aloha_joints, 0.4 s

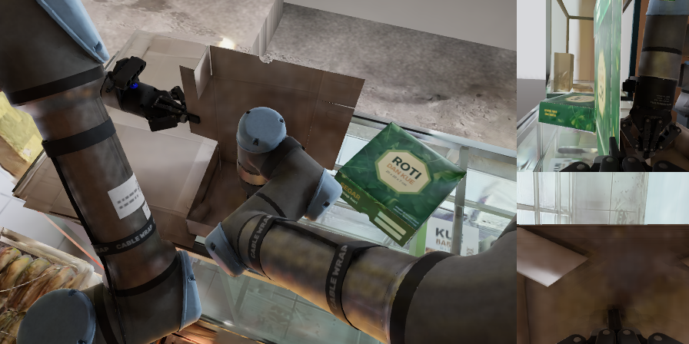R joints -26 -114 -112 -37 87 149, 387 140 16, 9 8 -99, -99 -6 -10, 1. L joints -48 -127 -95 -137 46 176, 476 308 135, -7 -100 0, -100 7 5, 2. Camera 5 -2 811, 49 17 -86, 32 -95 0
[-0.833, -2.222, -1.666, -2.383, 0.807, 3.079, 0.02, -0.461, -1.986, -1.963, -0.649, 1.526, 2.607, 0.01]

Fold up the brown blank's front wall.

[-0.840, -2.217, -1.663, -2.380, 0.838, 3.135, 0.00, -0.461, -1.988, -1.964, -0.655, 1.526, 2.607, 0.00]
